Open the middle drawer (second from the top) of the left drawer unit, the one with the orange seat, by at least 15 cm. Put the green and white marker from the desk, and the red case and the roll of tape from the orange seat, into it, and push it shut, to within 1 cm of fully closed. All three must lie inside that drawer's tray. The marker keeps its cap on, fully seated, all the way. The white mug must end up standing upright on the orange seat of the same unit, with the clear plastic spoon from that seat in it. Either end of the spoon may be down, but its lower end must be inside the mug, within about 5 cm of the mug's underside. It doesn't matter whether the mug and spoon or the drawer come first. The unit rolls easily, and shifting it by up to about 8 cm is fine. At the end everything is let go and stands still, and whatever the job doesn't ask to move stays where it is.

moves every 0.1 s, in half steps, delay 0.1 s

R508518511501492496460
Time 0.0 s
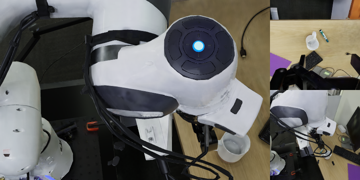C562 R525656320517597520477484596087e394596315

R516536522505484493460
R522572545509474492460
R523602563513468494460
R522634581516464497460
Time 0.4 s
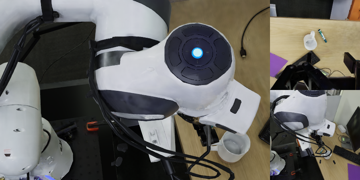C562 R526662323517596522470484594061e395596314

R520654592516462501460
R515666599517462503460
R513670599515464503463
R509674598513464504472
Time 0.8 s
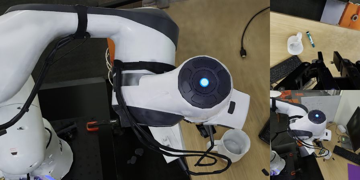C562 R528684336512594532453477585022e405593310

R504674595513466502482
R500676591509466503491
R497676588506466501500
R491676587502468502500
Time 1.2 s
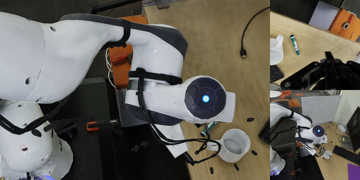C562 R526709352503591541440469574000e423589313

R489678585500470500500
R486678584496474499500
R488678583493478497500
R494678582491480495500
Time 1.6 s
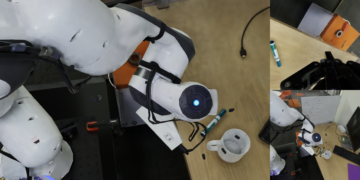C562 R521733367496589545431465563000e445589327

R495680588489482496500
R492682591489482494500
R490686593491482493500
R484682592493484493500
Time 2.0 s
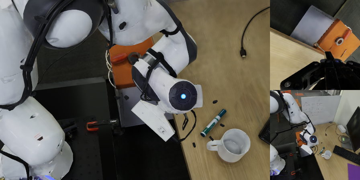C562 R515757381493590543426467558000e462599351

R481678589493486493500
R482664580495490493500
R481650574497492492500
R485634566496492490500
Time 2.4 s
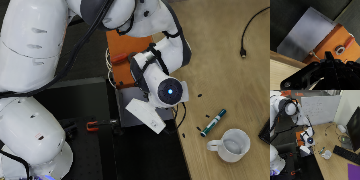C562 R509780394491591542422468553000e473615369

R486624559498492490500
R488620557498490488500
R487618555500488488500
R485622553502488486500
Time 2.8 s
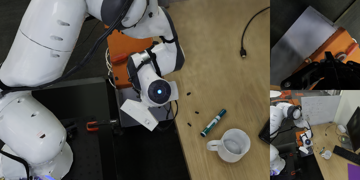C562 R504797403492590542419470550000e477630380

R483626554502486486500
R482636558505484483500
R478644563507482481500
R474662570508480478500
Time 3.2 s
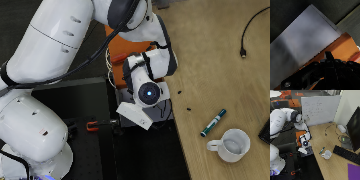C562 R500813410495590542414474544000e476645389

R470678574510476478500
R467684577513476480500
R467688577513476480500
R474672570515478481500e428688521
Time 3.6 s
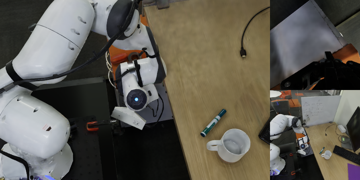C562 R492835420497588547408479534000e470666397

R481658564515480483500e430676504
R491626566515482483500
R498598571518482485500
R499574555514486487500
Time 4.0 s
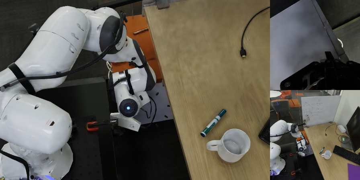C562 R486855428498585552405483524000e462688399

R498558535511490492500
R501540518507494495500
R506524511507496495500
R508512511505498495500
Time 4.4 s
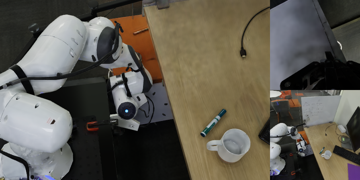C562 R484863432497583555403484519000e459698397

R510506510505498495500
R512502510505498495500
R512502510503498495500
R509504507
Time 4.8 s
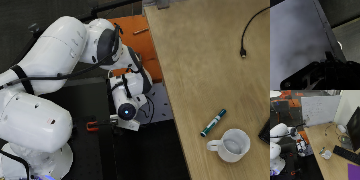C562 R485864433497583556403485518000e459699396

R503504504
hold
hold
hold
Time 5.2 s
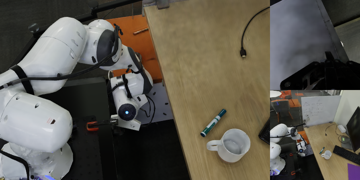C562 R485864434498582557403486518000e458700396

hold
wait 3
R496498513
R492498526
R490498534
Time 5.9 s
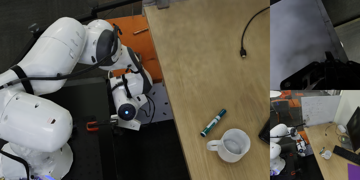C562 R485864434498582557402486517000e458700396

R486500537
R485504531
R485504529
R481504530
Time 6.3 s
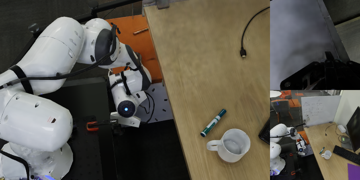C562 R485864437498582557402487516000e457700397

R477502532
R473500533
R471500533
R467498534
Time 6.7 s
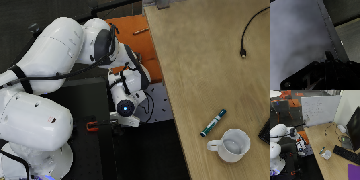C562 R484865437499583556402487517000e456701397

R465498534
R463496533
R461496533
R457494534e475498510
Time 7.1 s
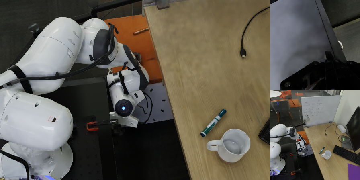C562 R483865437499583555402487518000e455701397

R457494532e473496511
R456492528
R450492527
R439490525505498503500
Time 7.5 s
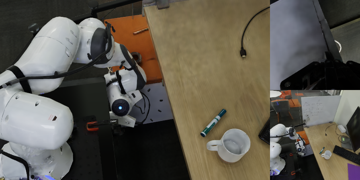C562 R481866437500583555403487519000e453701398

R433490524505498503500
R452490527505498503500
R473488529505496505500
R489486528505496505500
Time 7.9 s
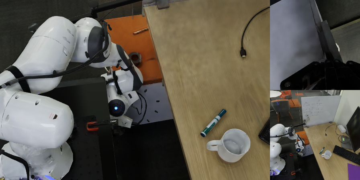C562 R477866437501584555403488520000e451701398

R499486527507498505500e502494502
R499486527507498505500e502494502
R496488525505498505500
R493490517503498506500
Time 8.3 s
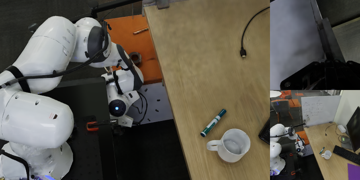C562 R478865438500583556402488518000e451701398

R490492510
R489494506
R489494504499500506500
R489494504
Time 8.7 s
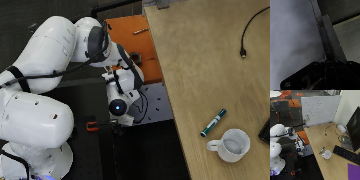C562 R478865439500582557402487518000e451701398

R489494504
R490496504
R492496503
R492496503
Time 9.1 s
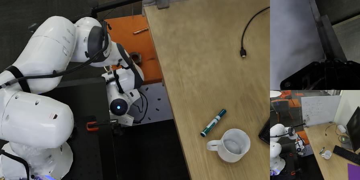C562 R478865439499582557403486518000e451701398

R490494500502500498500
R487492496501500496500
R469490495500500498500
R452490492
R427490490496498503500
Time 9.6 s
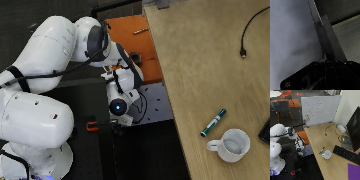C562 R477865439498582557403485519000e450701399

R408490488493496507500
R392490484492494512500
R385492480488494514500e457474520
R380494476486492515500e454476518
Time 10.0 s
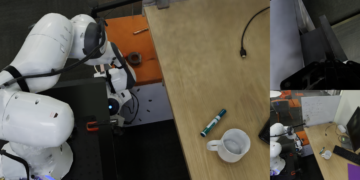C562 R465865438494583555403481518000e447699400

R378494475484492515500
R380494476484492515500
R384494476484492515500
R401494481488492512500
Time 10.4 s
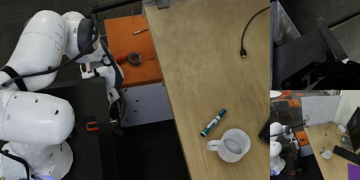C562 R447865435484585550405474515000e441697402

R417496476487492508500
R442498472487496508500
R458496469487496508500
R481494463489498508500
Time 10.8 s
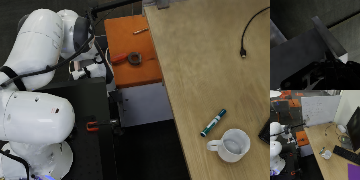C562 R434864434477585547406468512000e438696403

R499490458489500506500
R512484441487500506500
R518478430485500509500
R528476418485498507500
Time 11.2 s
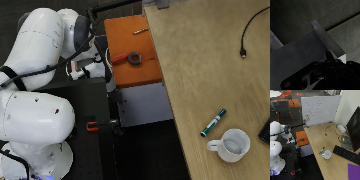C562 R431863431472586543407464511000e439694403

R538474416486498502500
R536480437492500499500
R531484458
R524488477
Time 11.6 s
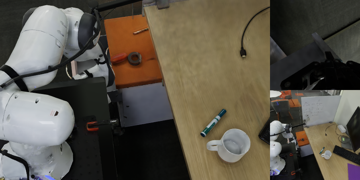C562 R433861421468587537408462512000e443691404

R522492486
R522494488
R522496488
R521498490
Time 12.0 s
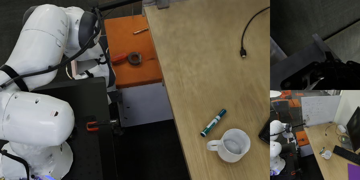C562 R434860420469588537408462512000e443690404

R515498493
R510500498
R504500501
hold
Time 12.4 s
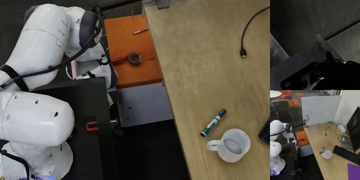C562 R436860418469588537408463512000e444690404

hold
hold
hold
R509506505488506510540
R517510507477510518540
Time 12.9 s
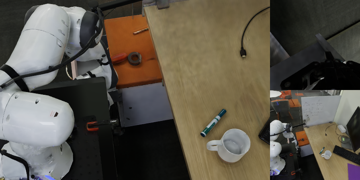C562 R436859419469588537408463512001e445689404

R542500517469508522540
R564490529466504516539
R583460536465498508529
R592432537464494502520
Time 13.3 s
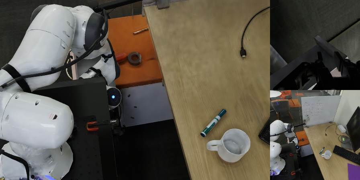C562 R440858420459587526413454517033e449688403

R596402528467490498512
R594378514469490495500
R590362494471492495500
R584352481471494497500
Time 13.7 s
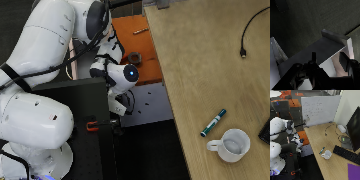C562 R455845425457590512412456518050e452677404

R576358470473496497500
R571366467475500498500e495382493
R561376463475504498500e496394489
R554380462474508501500
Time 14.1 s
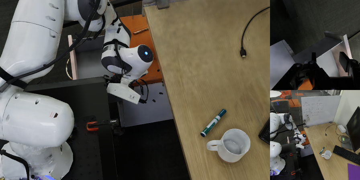C562 R469826423459591502411459521050e451661405

R562374461472512501500
R572366459470516501500
R582366459469514499500
R585370463471514497500
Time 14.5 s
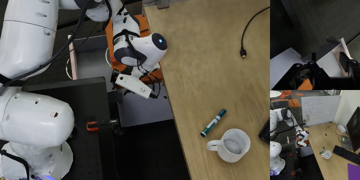C562 R479809416457590493413460530050e452648402

R583382465473512497500
R582392467475512496500e508440474
R580402468475512496500e514452475
R582410469475512496500
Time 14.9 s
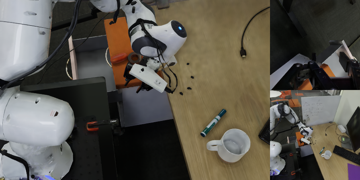C562 R492792410456589486415464539050e453639399

R591414472475514496500
R601418474475514496500
R612426478473514495500
R619434481473514495500
